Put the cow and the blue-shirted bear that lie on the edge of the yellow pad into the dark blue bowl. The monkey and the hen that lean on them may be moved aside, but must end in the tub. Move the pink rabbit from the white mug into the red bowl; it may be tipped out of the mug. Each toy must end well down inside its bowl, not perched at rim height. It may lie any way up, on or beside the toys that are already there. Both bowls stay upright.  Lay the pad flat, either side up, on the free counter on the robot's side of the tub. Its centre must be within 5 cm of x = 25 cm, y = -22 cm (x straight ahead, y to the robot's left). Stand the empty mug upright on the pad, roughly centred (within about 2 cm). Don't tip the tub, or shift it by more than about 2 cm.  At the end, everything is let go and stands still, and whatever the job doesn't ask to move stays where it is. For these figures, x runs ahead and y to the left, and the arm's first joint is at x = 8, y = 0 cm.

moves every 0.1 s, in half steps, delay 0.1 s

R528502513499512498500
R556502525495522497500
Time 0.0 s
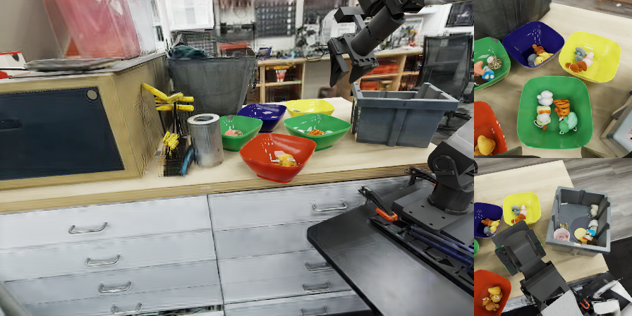C528 R571539425470568567592501540073

R568502531493528495500
R581510535489532493500
R583528531483534491500
R583542524478534492500
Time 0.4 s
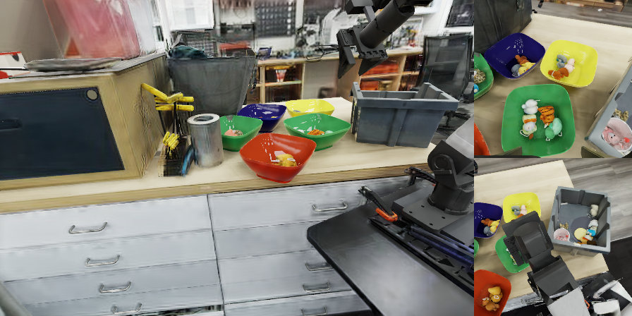C528 R580534431479565573596500528073

R585546520475536491500
R588542517477536493500
R585540517477536493500
R589542516475536494492
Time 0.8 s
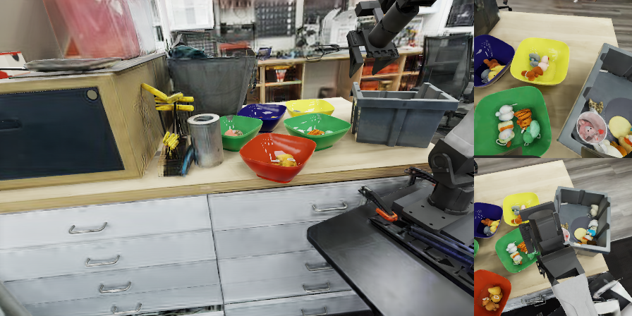C528 R593535437493568573599499511073

R588544514475536494492
R587546513476536496500
R586552508476536496500
R587554507475536497500
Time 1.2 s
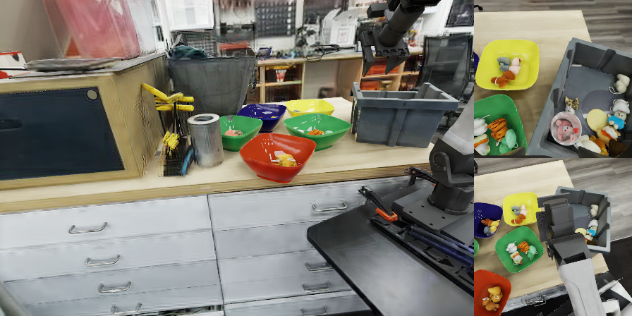C528 R607537442507571571600497494065

R586556506475536497500
R587562503475536497492
R586568498472536497492
R583572498473536498500
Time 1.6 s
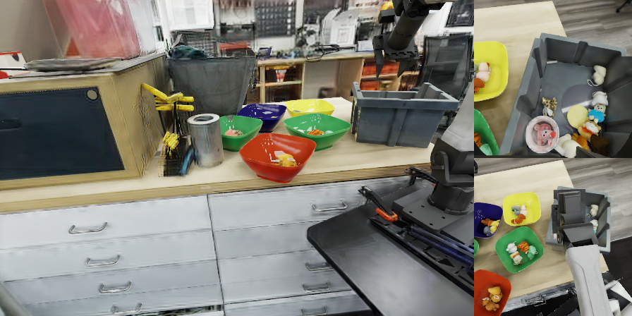C528 R621541446519574565597494477057

R583576498473536498500
R581582492473536498500
R581582492473536498500
R581584492475536497495
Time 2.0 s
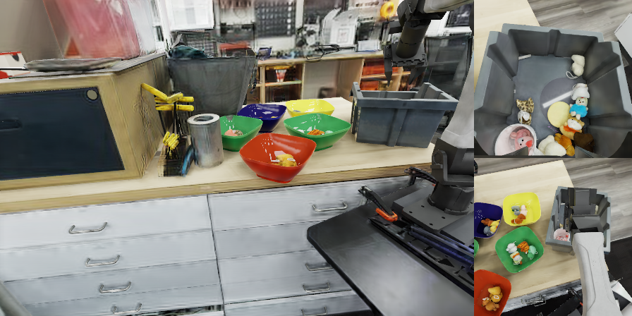C528 R633548447530578555592490462058

R579584493478534497495
R573580493479532499500
R556564496483526498500
R540560502486520498500
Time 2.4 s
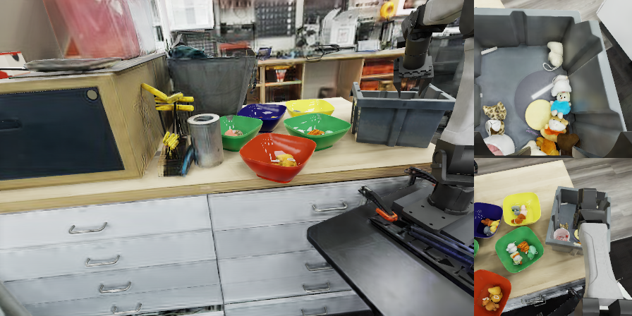C528 R645558446539582542585485450051

R527558502487514500500
R522560503486510501500
R521560501486510501500
R520554499487510503500
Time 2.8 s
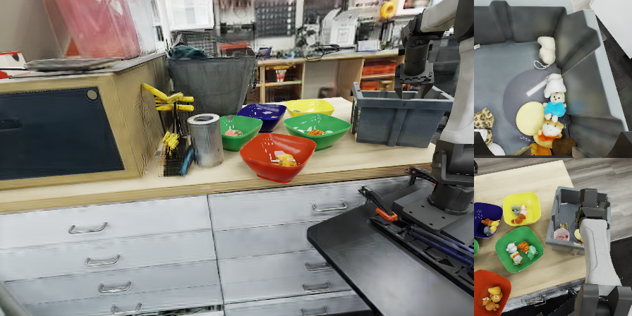C528 R648564447541584537583483447051

R517548499488510502500
R517544499488508502500
R516546498488508502500
R516548495488508502500
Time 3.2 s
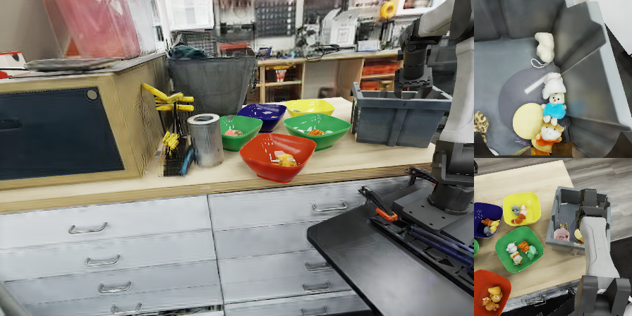C528 R649567448541585534582482446051

R516548495488508502500
R513542494491508502500
R512536496491508502500
R511532494493506501500
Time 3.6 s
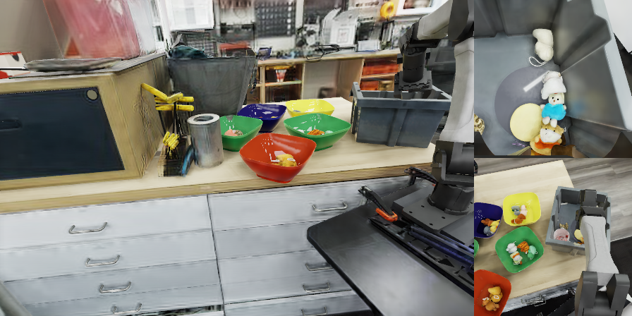C528 R650569448541585532582481446051

R511532494491506502500
R509532493491506502500
R509532493491506502500
R508530491491506502500
R505518493494504499500
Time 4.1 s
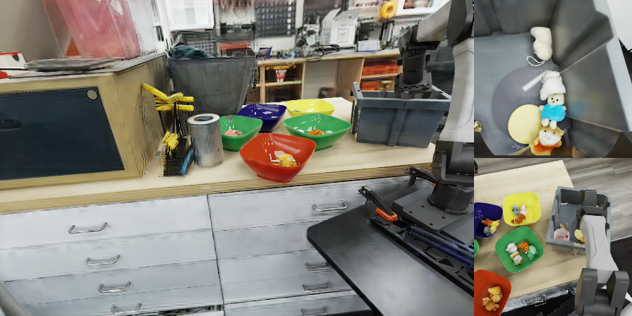C528 R651572448541586530581480445051

R501506494
hold
hold
hold
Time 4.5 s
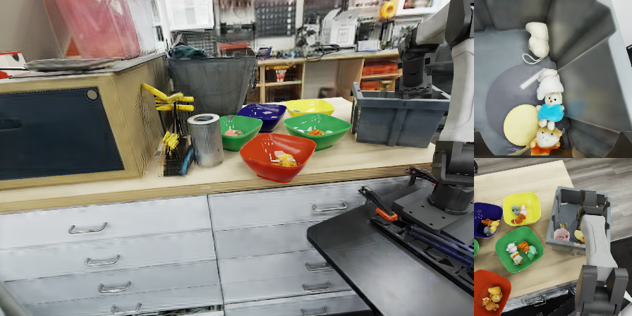C528 R652573447542586528580479444051

hold
hold
R498500497
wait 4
R504530492492498503500
R508554488487498506500
R510570487484498505500
R511580488481498508500
R508576491482498506500
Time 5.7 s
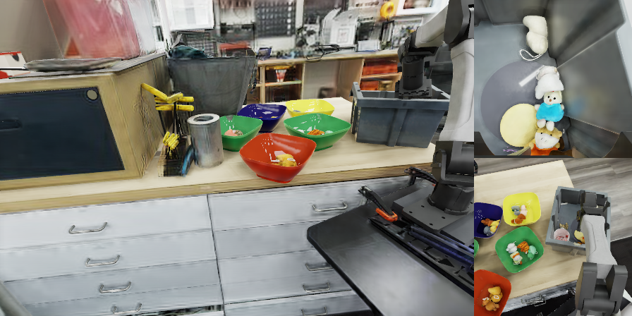C528 R652577446541588524580478444051

R508564497487498506500
R506548501491498505500
R507534502495496504500
R507532505495498504495
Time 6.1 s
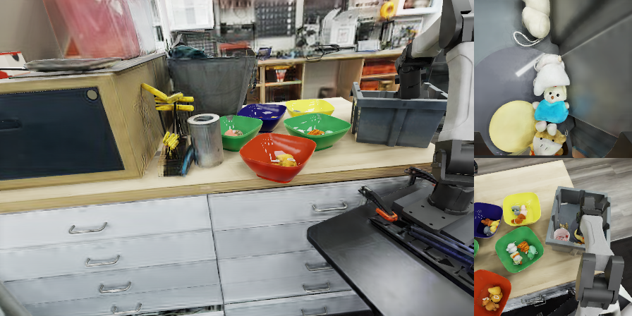C528 R652585445540590518580475446051

R507532505495498504495
R507536505495498504495
R508534507495498504500
R509532508
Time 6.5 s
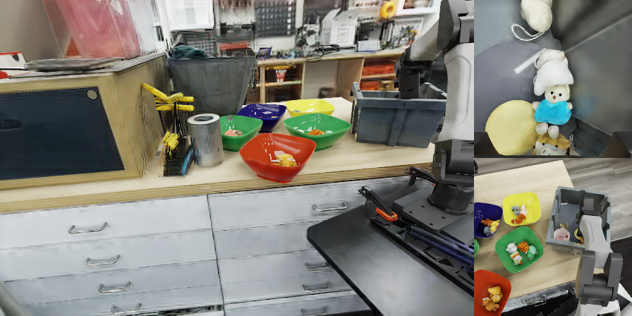C528 R652588444539591515580475446045

R509526508
R507520509
R506516508
R506516508
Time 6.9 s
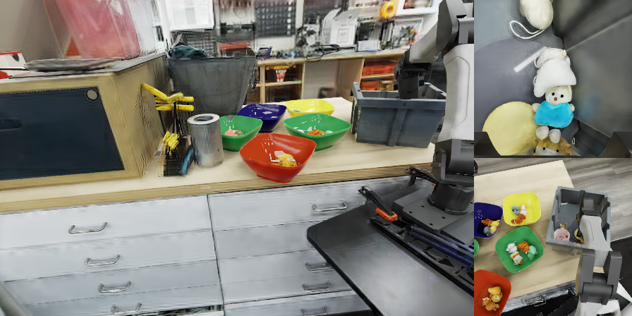C528 R653590444539591515580474446045

R506516508
R506516508
R505514506
R502508506
R501506504
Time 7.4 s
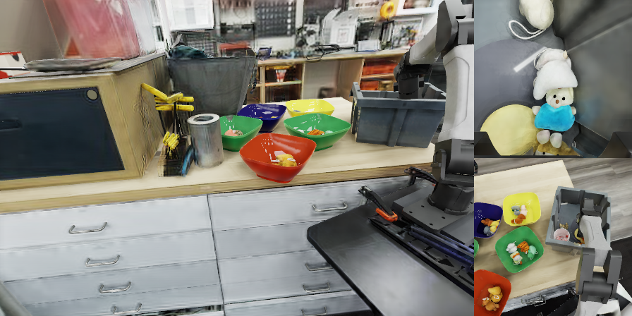C528 R653591444539591515581474447045

R501506504
R501506504
R501506504
R500504503
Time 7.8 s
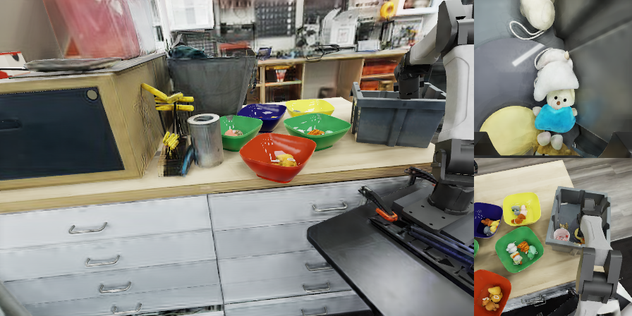C528 R654591445538591515581475447045

R498504501
R498504501
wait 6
R500506500498500501495
R501506502498500501495
R500506500497500500495
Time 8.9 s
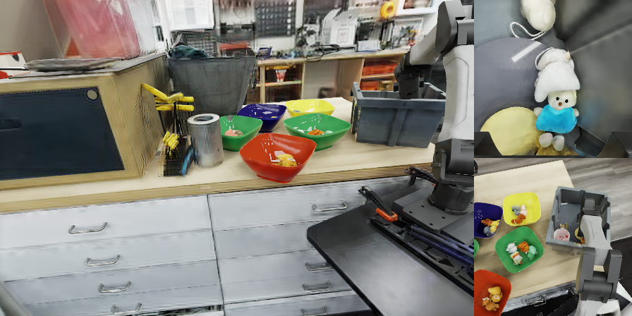C528 R654592445538591515581475447040

R502504496497500500495
R501504494497500500495
R501504494497500500495
R501504492496500498495
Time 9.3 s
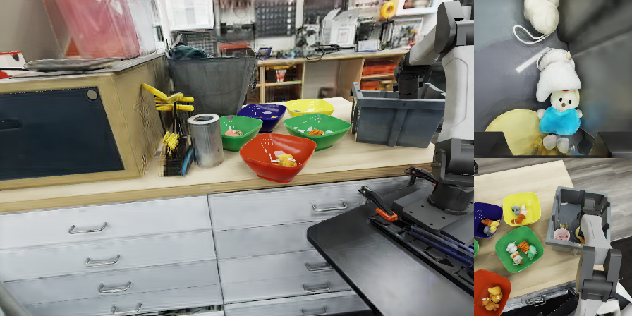C528 R654592446537592516582476448031

R501504492496500498495
R501504492496500498495
R501502492496500498495
R501502492496502498495
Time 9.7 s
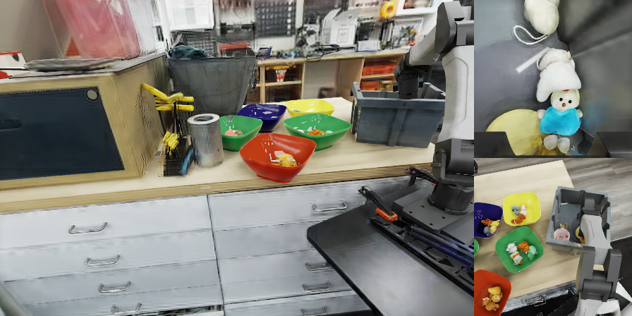C528 R654592446537592516582476448029

R501504492496502498495
R501490494499500498509
R502478496503500498500
R498450501509500495500
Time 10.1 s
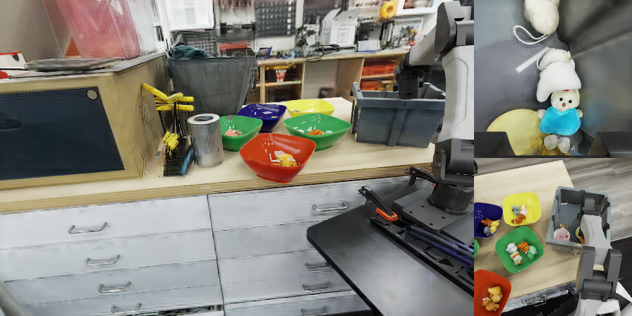C528 R654592446537591516582476448029

R496422508517498492500
R490388510525498490500
R484354515533496487500
R487360516534496488500
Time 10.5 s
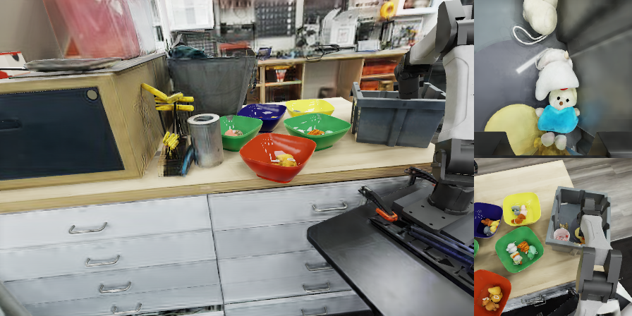C528 R654590446538591517581476447029

R490382516528496490500
R489420509518496494500
R487446503512496496500
R487450503510496497500
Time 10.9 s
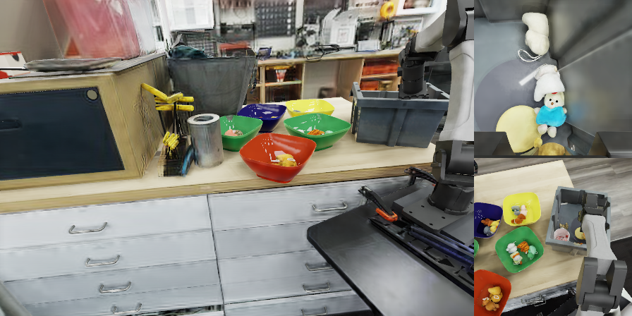C528 R654580448541588525581478445029

R487450503510498497500
R490450503510498497500
R493452501510498497500
R496464498506500498500
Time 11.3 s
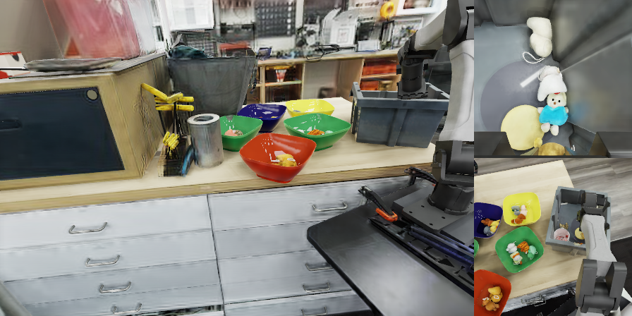C528 R653577449541587528581479446029

R499484496
R498502494
R498510494
R499510496
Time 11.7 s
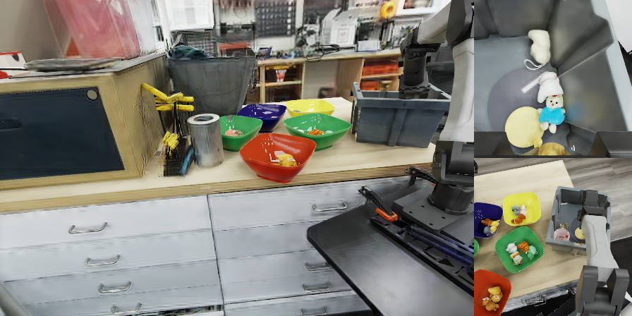C528 R653572449542585531581480445029

R499508498
R500508500
R500506500
R501506502
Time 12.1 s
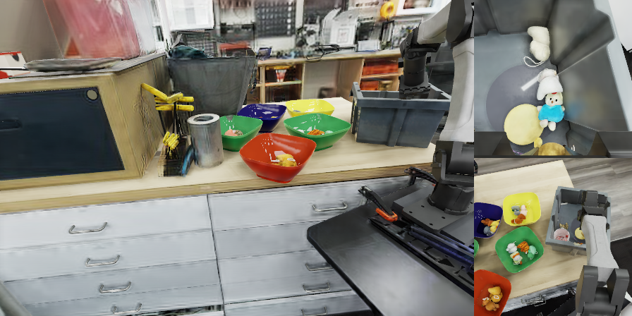C528 R652573448542586530581480445029

R500506503
R500506503
R501506504
R490462510510496500500
R478418517520494497500
R452384530527488499500
R434350542534482501500
R447364537534486501500
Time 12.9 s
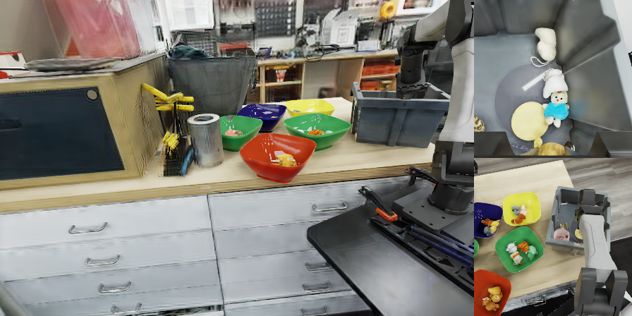C528 R648568450541585533583480448029

R439368533534484504500
R430380525529482508500
R411378532527476509500
R393368539532472511500
